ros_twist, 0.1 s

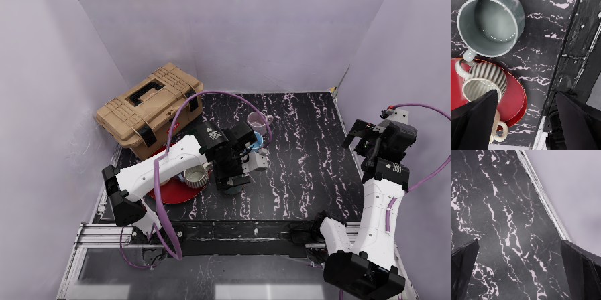R 256 -435 252, 79 -39 -47, -45 -89 0, 91. L 146 41 212, 2 -24 -97, -99 -15 1, 63. Camera -125 23 852, 51 2 -86, 0 -100 -3

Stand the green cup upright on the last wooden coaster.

right_twist: {linear: {x: 0.000, y: 0.000, z: 0.000}, angular: {x: 0.00, y: 0.00, z: 0.00}}
right_gripper: {position: 0.091}
left_twist: {linear: {x: -0.020, y: 0.035, z: 0.042}, angular: {x: -0.12, y: -0.06, z: 0.05}}
left_gripper: {position: 0.070}
